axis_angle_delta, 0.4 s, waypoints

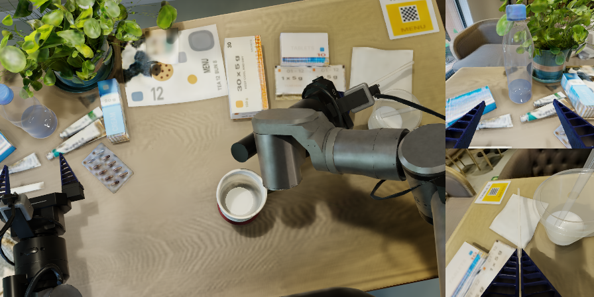R 449 -302 66, 40 -72 -57, -92 -31 -26, 5. L 419 324 99, 98 5 -17, 5 -100 -1, 103. Camera 181 6 1040, 21 -4 -98, -18 -98 0

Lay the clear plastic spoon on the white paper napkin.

right position: 0.5 -1.3 -2.6; rotation: 0.08 -0.01 1.00 2.0; gripper: 0.0
left position: 0.0 0.0 0.0; rotation: 0.39 -0.28 -0.88 0.1; gripper: 10.3
